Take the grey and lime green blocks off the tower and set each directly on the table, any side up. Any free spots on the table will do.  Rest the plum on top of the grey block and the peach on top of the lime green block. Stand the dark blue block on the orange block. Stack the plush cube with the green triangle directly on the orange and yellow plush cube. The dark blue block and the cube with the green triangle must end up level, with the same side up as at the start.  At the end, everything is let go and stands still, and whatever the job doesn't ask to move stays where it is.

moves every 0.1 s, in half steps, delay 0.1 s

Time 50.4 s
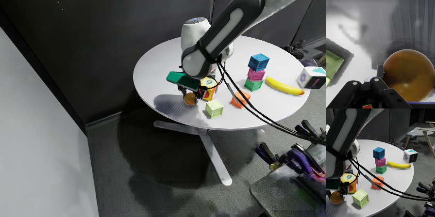C545 R516630391500600500421500562061e580490325

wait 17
R502480497500498500490
R502460497500494500490
R506426494500470500490
R513396491500446500490
R528382482499426497490
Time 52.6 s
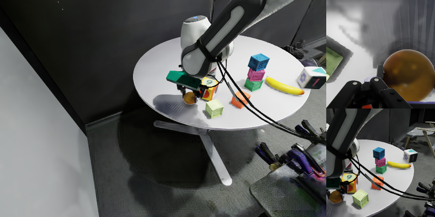C545 R515626391498600500415498552061e582487325

R544382475498416496490
R559400466499412494490
R569418461499410494490
R577438452500410496490
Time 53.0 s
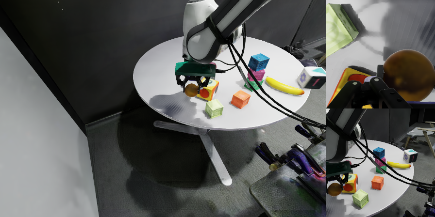C545 R518613388498600500401498511061e589478322

R581452449500410496490
R585466447502410497490
R585476447504410498490
R584490449504418498490
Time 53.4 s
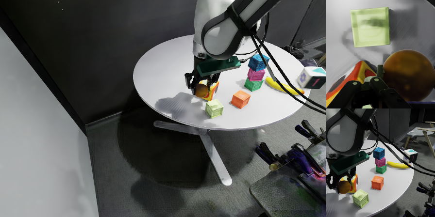C545 R528610380499600498407499465061e596471320

R583498450503428499490
R563506466503450499490
R544508483504470500490
R525500497506484499490
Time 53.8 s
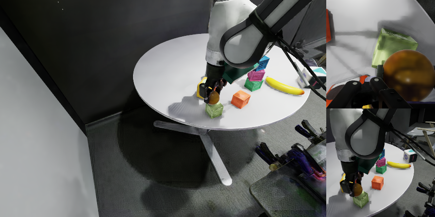C545 R537614373500600497421498439061e601468319

R514490504506492499490
R508484510506494499490
R506480513
R506480513
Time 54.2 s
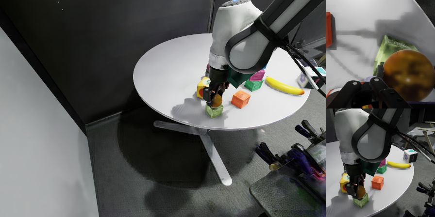C545 R538615372500600498423499436061e601468319

R506480513
R507482511
R506486509
R507492504
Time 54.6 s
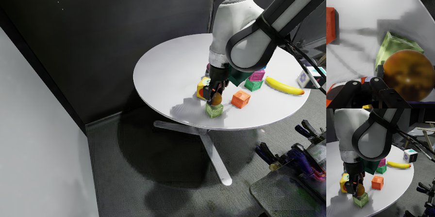C545 R538613374500600500424500435061e602467318

R506496499
R502500497
R502502497
hold
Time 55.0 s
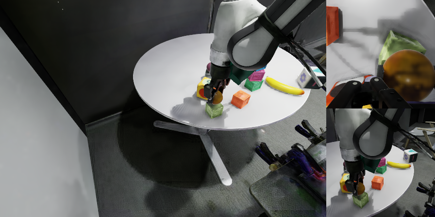C545 R539613374500600500424500435061e602467318

hold
hold
hold
hold
hold
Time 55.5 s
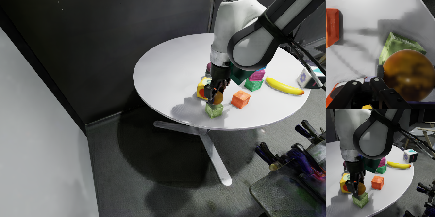C545 R539613373500600500424500435061e602467318

hold
R497506501
R498512503
R498512503
R498518503
R498524503
R498524503
R498528503
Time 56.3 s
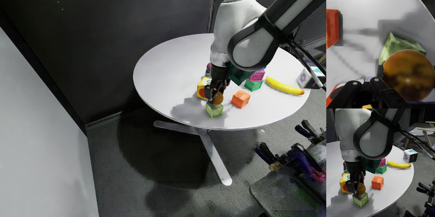C545 R539613373501600500424500435061e602467318

R497532505
R496528507
R493530507
R491532511
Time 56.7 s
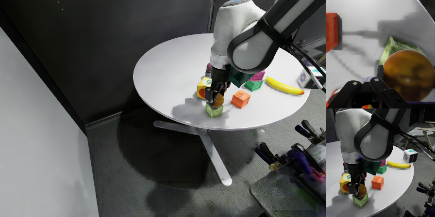C545 R540616372502600499424501435061e602468319

R490528513
R490526513
R490526513
R490526513
R500500500500500500490
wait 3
R500500500500500500528
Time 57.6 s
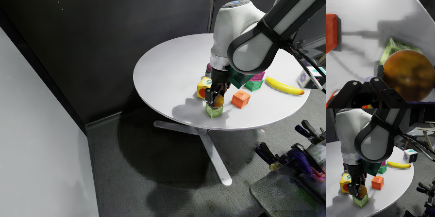C545 R540616372502600499424501435061e601468319

R500500500500500500528
R500500500500500500528
R500500500500500500520
R500500500500500500511
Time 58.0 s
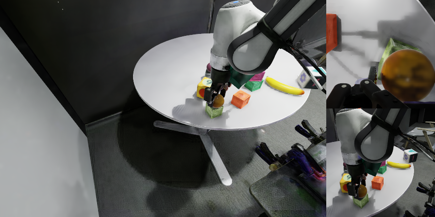C545 R540616372502600499424501435087e601468319

hold
hold
hold
hold
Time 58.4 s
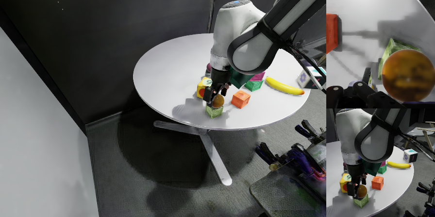C545 R540616372502600499424501435089e601468319

hold
hold
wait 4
R500476500
R500450500
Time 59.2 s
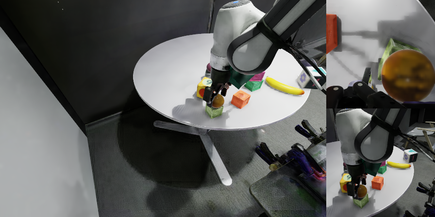C545 R540616372502600499423501436089e601468318

R509416508
R522390514500500500500
R558380539500502500500
R596380562500506500500
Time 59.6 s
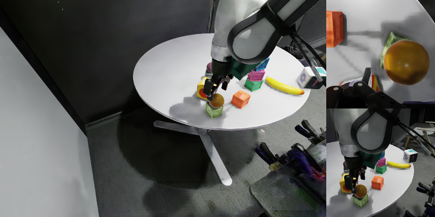C545 R541607374501600499422501437089e605464315

R630398583498508499500
R649416593498510499500
R654436596500512500500
R650448596500512500500
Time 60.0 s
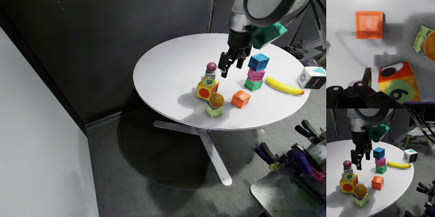C545 R557591388501600500418501442089e614459309

R644458597497512501500
R641462600497512501500
R627470596497508501500
R615480591497506501500
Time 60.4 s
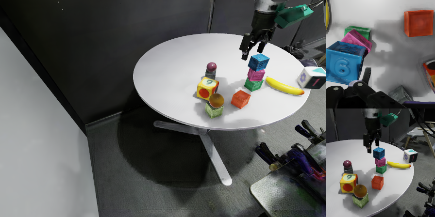C545 R583584406500600501413501450089e620458310

R585498572
R561516557
R532522536
R513520520
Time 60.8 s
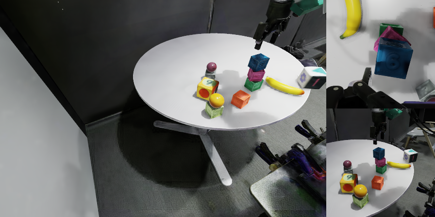C545 R595583415500600501412501452089e623458313

R504514512
R502508508
R502504508
R503504507
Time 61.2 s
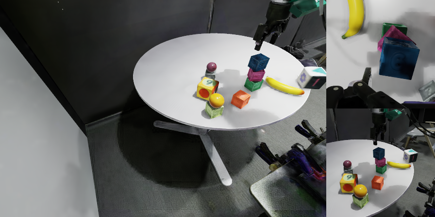C545 R595584415500600500412500452089e622459315

R503506507
R502506504
R501504503
hold
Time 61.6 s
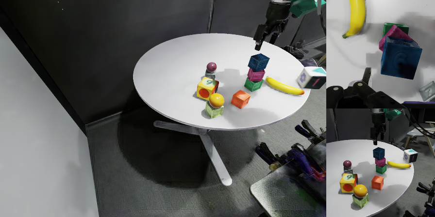C545 R596584416500600499413500451089e622460316

hold
hold
hold
hold
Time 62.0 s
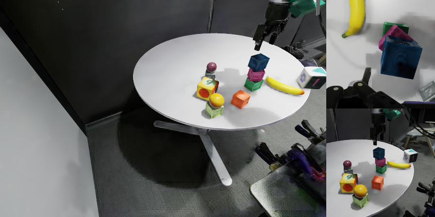C545 R595584416500600499413500451089e622460316

hold
R502518497502514501500
R504536498502526501500
R504558498503532499500
R503576499504534498500
R502578501504524498500
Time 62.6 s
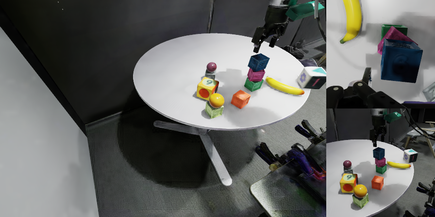C545 R596588416500600498409499459089e622461318

R503574502504516498500
R502558504506510499500
R502544504506508499500
R502524504506508499500
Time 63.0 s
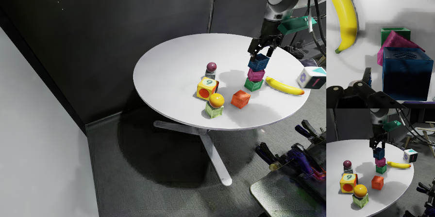C545 R596599415500600497406499465089e621464323

R502512504506506499500
R502504504506506499500
R502502504506506499500
R502502504506506499460
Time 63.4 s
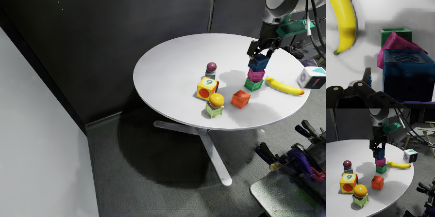C545 R596601415500600497406499465089e621465324

R502502504506506499460
R502504501506504499460
R501504498504502498460
R500502496501500498460
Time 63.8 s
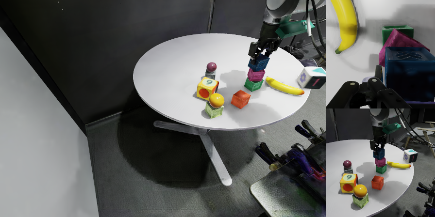C545 R596601416500600499406499467060e620465324

R500500496501500498460
R502500497500500500460
R502500497500500500460
R502500497
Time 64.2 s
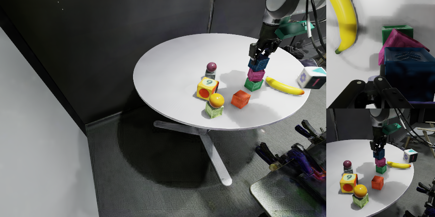C545 R596601416500600500405500468055e620465324

R502500497
R502500497
R502500497
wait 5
R502480497
R500460496
R487442480498494499490
R472428466498492499490
R444438432500482500490
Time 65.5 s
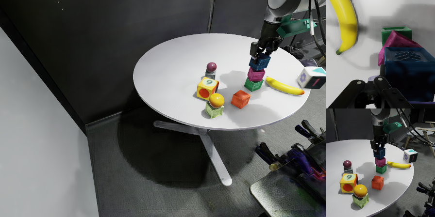C545 R595597414500600500406500467054e620463320

R422456402500476500490
R410490383501468498490
R409516377501466498490
R423542397503468499490
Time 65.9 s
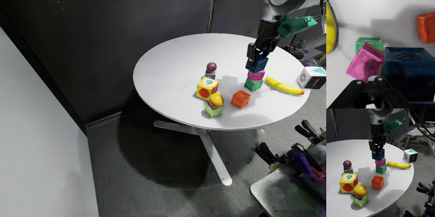C545 R584595401500600499410499456054e620459314

R436560418504472500490
R455566451504480500490
R468568475504484500490
R478560501503490502490
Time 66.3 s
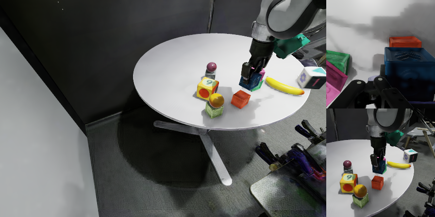C545 R575605385501600499418500443054e617459312

R482552514502494501490
R485534521
R482516524
R483504527
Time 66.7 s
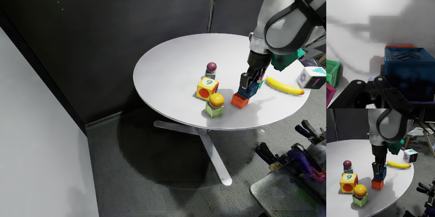C545 R575612383501600498419500442054e615461315

R482498529
R482496529
R482498529
R485500524
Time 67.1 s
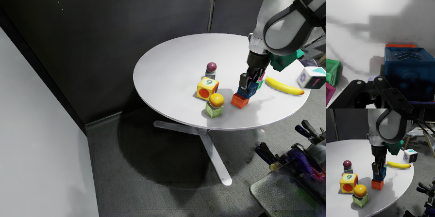C545 R575611384501600499419500442054e615461316

R489502514
R494504506
R497504501
hold
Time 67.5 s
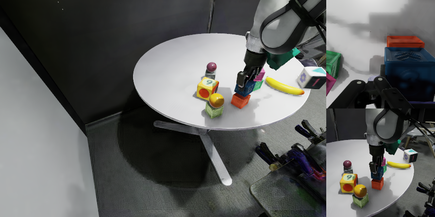C545 R573611387500600500419500441054e614462317

hold
R502496497
R501496498
R501496498
R501496498
R502496497
R504496498
R504496498
R504496498
R504496498
R504496498
R504496498
R504496498
R504498498
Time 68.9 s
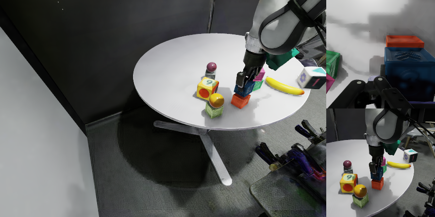C545 R573612387500600500419500441054e614463318

R502498497
R503500495
R502500497
hold
hold
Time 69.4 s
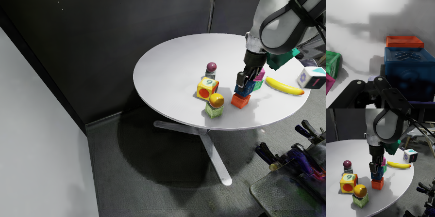C545 R573611387501600500419500441054e614462317

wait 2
R497506498
R495510497
R495512497
R494516499
R491522499
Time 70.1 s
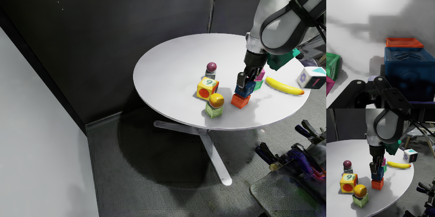C545 R573612386501600499419500441054e614462317

R492522502
R491526504
R489530507
R489530507
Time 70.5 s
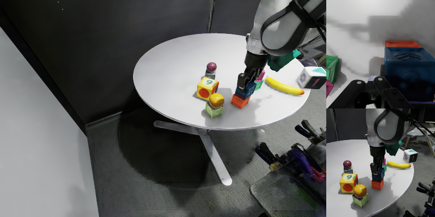C545 R574612385501600499419500441054e614462317

R487532509
R488534511
R487532513
R487528513
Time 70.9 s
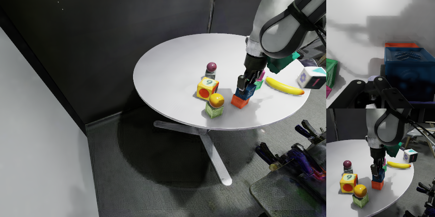C545 R574614385501600498419500441054e613463318

R488528511
R488526511
R488528511
R500500500500500500490
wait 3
R500500500500500500534
R500500500500500500534
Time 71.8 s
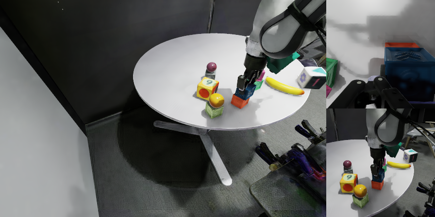C545 R574614385501600498419500441054e613463318

R500500500500500500534
R500500500500500500526
R500500500500500500517
R500500500500500500507
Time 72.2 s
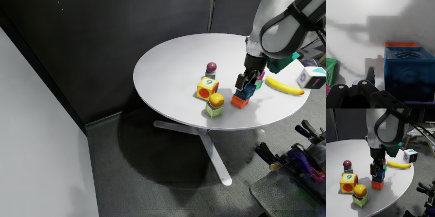C545 R574614385501600498419500441085e613463318

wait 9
R500476500
R500454500
R512410503498504499500
R526374504494510499500
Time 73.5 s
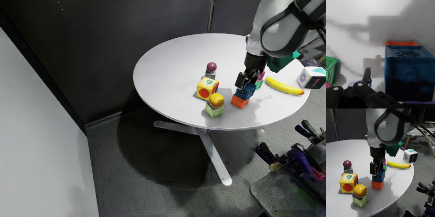C545 R574611385502600498419500441089e615461315

R568366516491520499500
R608372527488526500500
R645408536485532498500
R663440541480534497500
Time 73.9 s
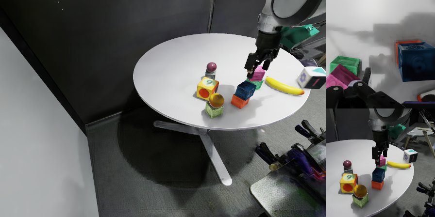C545 R587593388504600493412500452089e621456307

R667476543478538498500
R663498545477540500500
R658516549477540500500
R655528554475542499500
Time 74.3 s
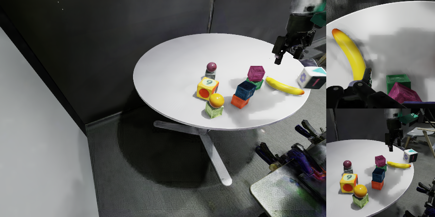C545 R611589393504599484404499471089e627456307

R652542559475542499500
R651550564475540499500
R650560565477538500500
R649566567478536501500
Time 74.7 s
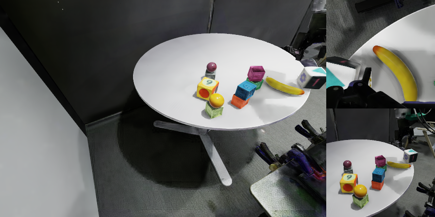C545 R637593398501596473400499493089e631460317

R633570562481528500500
R619572558485522502500
R585568548489514503500
R559562542491508504500
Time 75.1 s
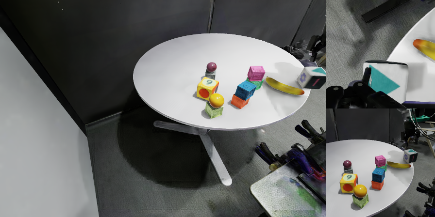C545 R659601404498594465401501510089e636469331

R528542531493502503500
R508524524497500505500
R498512518499498506500
R497504512499498506500
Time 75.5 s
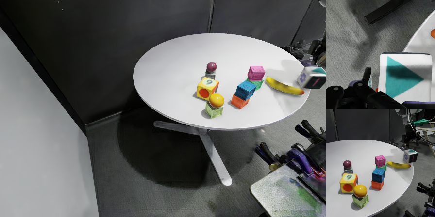C545 R665607407497593463401502513089e638475337

R496504510499498506500
R497506508499498506500
R499508506
R501508506
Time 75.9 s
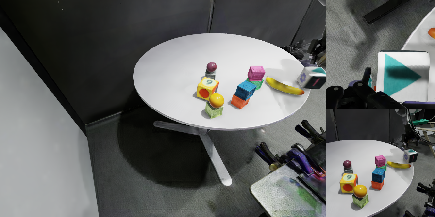C545 R664607408496593463401501512089e638476338

R502506504
hold
hold
hold
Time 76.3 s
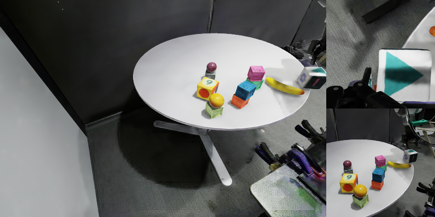C545 R665608409495593462401500512089e638477339

R496498500
R497498498
R497498498
R497498498
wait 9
R498508499
R497518501
R499528502
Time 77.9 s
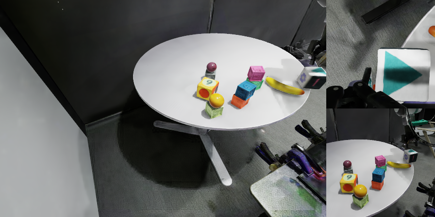C545 R664608409495592462401499512089e638478339

R500538504
R502546508
R504552509
R504556512
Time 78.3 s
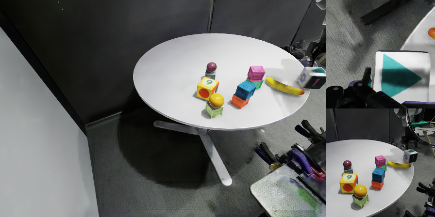C545 R663610408495592461401499512089e638478340

R504556512
R504554512
R505552510
R505548510
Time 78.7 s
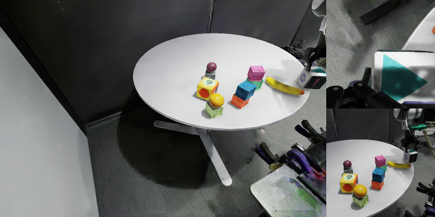C545 R663616407495592461401499512089e639481342

R505546508
R504536509
R505528510
R505522510
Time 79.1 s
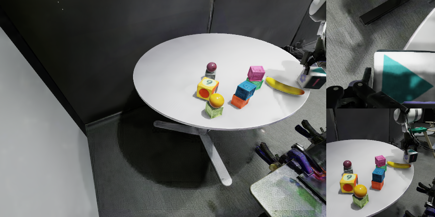C545 R663620407495592461401499512089e639483344

R504518512
R504518512504502498460
R504518512504502498460
R504516509502502497460
